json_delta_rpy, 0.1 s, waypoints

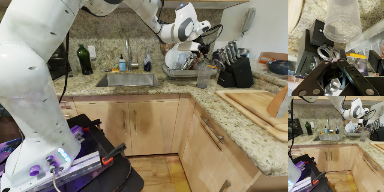R 876 -137 227, 66 -19 -73, 20 98 -7, 45. Camera 26 -439 346, 62 63 -46, 71 -70 0

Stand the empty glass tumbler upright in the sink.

{"arm": {"position": {"x": 9.1, "y": 15.7, "z": -14.4}, "rotation": {"roll": 1.3, "pitch": 1.1, "yaw": 1.0}, "grip": 0.52}}
